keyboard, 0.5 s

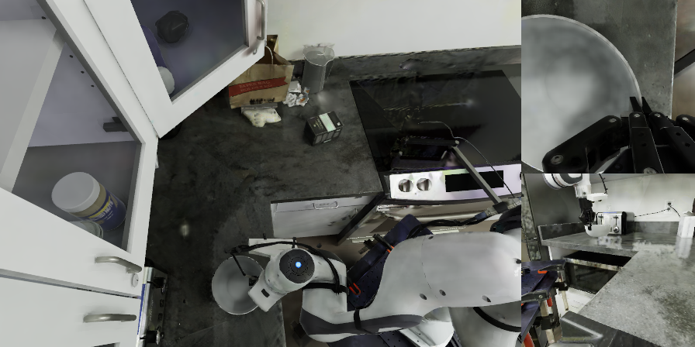R 19 939 95, -18 98 0, 98 18 2, 3. Camera 1031, 0 89 46, 100 0 0

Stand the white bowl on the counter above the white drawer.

> d58 r8 w112 e23 x3
